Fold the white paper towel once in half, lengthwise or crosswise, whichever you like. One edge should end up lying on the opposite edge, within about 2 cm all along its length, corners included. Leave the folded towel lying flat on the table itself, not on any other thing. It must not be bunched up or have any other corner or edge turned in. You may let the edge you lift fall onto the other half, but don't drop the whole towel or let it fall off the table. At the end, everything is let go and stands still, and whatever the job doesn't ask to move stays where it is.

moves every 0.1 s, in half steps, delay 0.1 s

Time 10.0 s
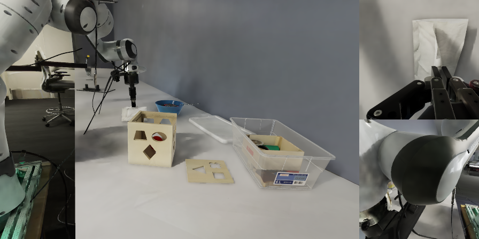C518 R446572513513594469479533592008e411475421

R499524528496500505492
R497524527496498505492
R497524527496498505492
R497522521496498505492
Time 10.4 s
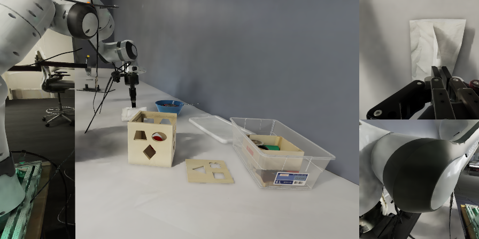C518 R445573515513594469479533592008e411478423

R500518516496498505492
R502516513496500505492
R502514510498500506492
R502514510498500506492
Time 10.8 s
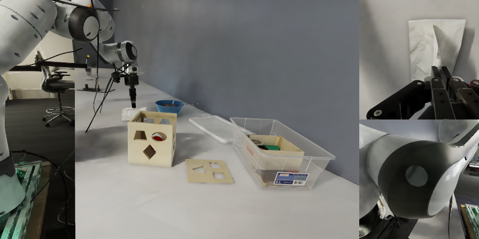C518 R445574517513594468479534592008e411479425

R501516508498498506492
R498514509498498506492
R498510509
R498506506
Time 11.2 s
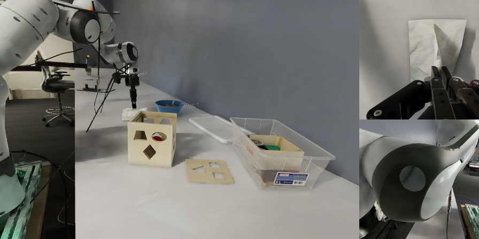C518 R445575517513594467479535591008e411481426

R499506502
hold
R498502496
R498500496
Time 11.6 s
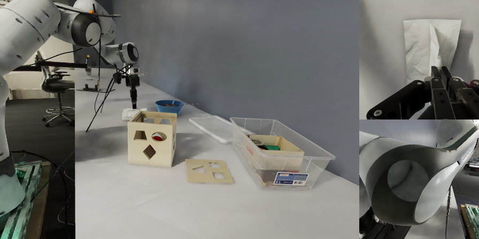C518 R445576518512594467478535591008e411483427

R498500496
R498500496
R498500496
hold
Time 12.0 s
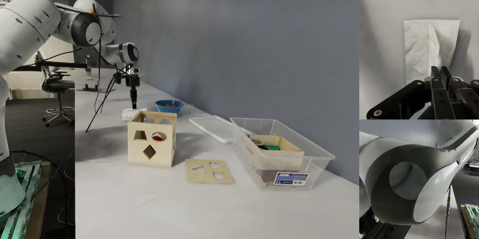C518 R445576518511594467478535591008e411483427

hold
hold
R498496499
R498496499
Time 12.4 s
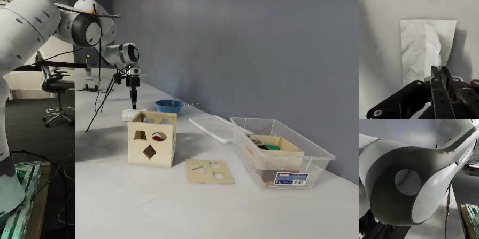C518 R445576518511594467478535591008e412483427

R497496500501500498540
R497496503501500498540
R497494503501500498540
R496494505501500498540
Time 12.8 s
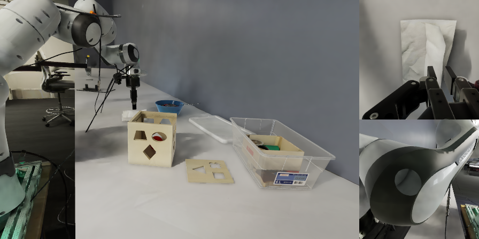C518 R445576518511594467478535591024e412483427

R496450505511500502540
R497406503523500504540
R499376502530500505540
R501362490533500505531
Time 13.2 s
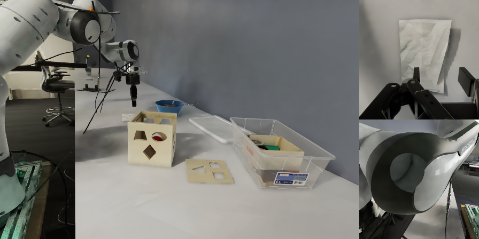C518 R445571520509596472478529593061e411480424

R499400483523498504522
R497446482513498501513
R495486485
R492508493
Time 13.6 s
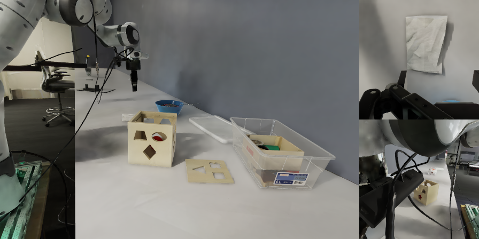C518 R446555519508598482477519596088e410469416

R496512499
R499506502
hold
R500494500
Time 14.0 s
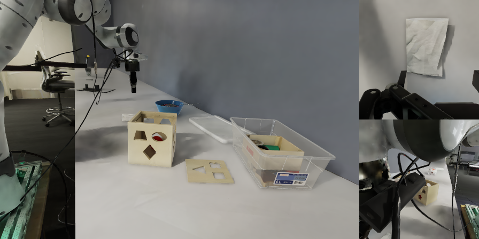C518 R445557518507598483476518595088e410468415

R501494498
R500494500
hold
hold
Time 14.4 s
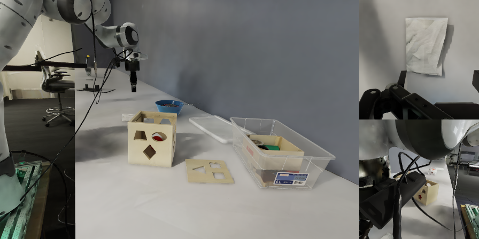C518 R445556518508598484476518596088e410468414

hold
hold
hold
hold
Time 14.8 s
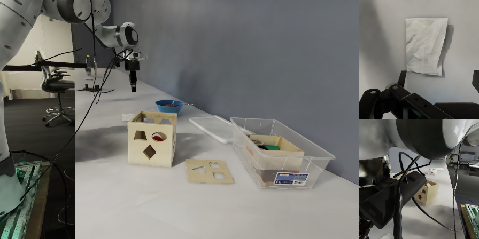C518 R445556518508598484476518596088e410467414

hold
hold
hold
hold
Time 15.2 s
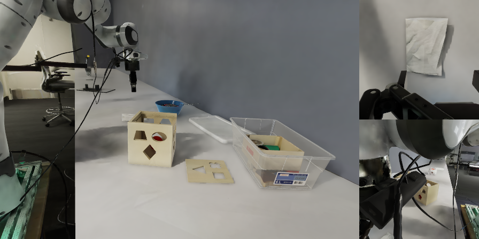C518 R445556518508598484476518596088e410467414

hold
hold
hold
hold
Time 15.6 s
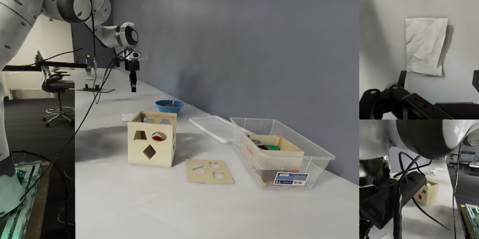C518 R445556518508598484477518596088e410467414

done
